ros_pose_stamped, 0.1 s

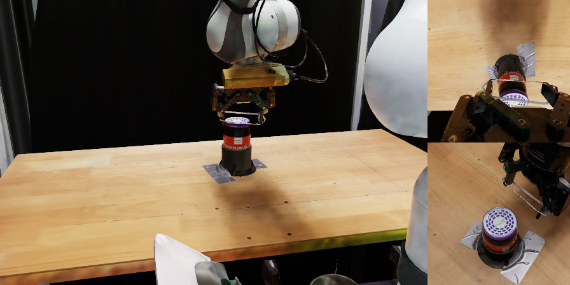R 609 108 147, 26 -4 -96, 3 100 -3, 83. Camera -320 298 435, 93 -12 -34, -13 -99 -1
pose: {position: {x: 0.6091, y: 0.1083, z: 0.1472}, orientation: {x: 0.013, y: 0.991, z: -0.019, w: 0.134}}
gripper: {position: 0.0833}

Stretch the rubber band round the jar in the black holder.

pose: {position: {x: 0.6212, y: 0.1100, z: 0.1565}, orientation: {x: 0.009, y: 0.990, z: -0.025, w: 0.139}}
